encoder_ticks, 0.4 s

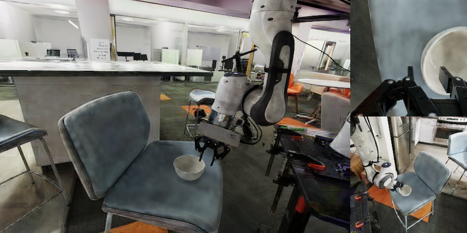R joints 14 40 -7 -139 -22 189 119, 471 83 95, 16 2 -99, 99 -1 16, 44. Camera 400 668 485, 32 -88 -34, -93 -36 5
2202,2508,1966,463,1801,4203,3404,44

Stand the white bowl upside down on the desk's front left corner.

2178,2558,1988,517,1796,4173,3400,43
